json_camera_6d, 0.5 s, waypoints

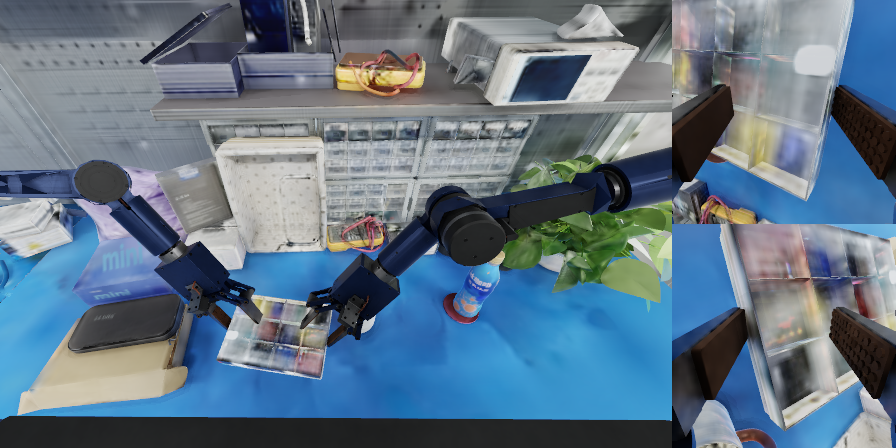R -34 204 521, -59 69 41, -79 -59 -16, 54. L -180 190 535, 48 77 43, -87 33 37, 65. Base. Camera 644, 0 -73 -68
{"right": {"position": [-0.034, 0.204, 0.521], "rotation": [-0.131, 0.418, -0.899, -0.794, -0.587, -0.157], "gripper": 0.054}, "left": {"position": [-0.180, 0.190, 0.535], "rotation": [-0.138, 0.551, -0.823, -0.869, 0.332, 0.367], "gripper": 0.065}, "base": [0.000, 0.000, 0.000]}

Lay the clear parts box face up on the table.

{"right": {"position": [-0.066, 0.281, 0.549], "rotation": [-0.139, 0.336, -0.931, -0.786, -0.609, -0.102], "gripper": 0.051}, "left": {"position": [-0.212, 0.266, 0.565], "rotation": [-0.145, 0.473, -0.869, -0.871, 0.355, 0.339], "gripper": 0.061}, "base": [0.000, 0.000, 0.001]}
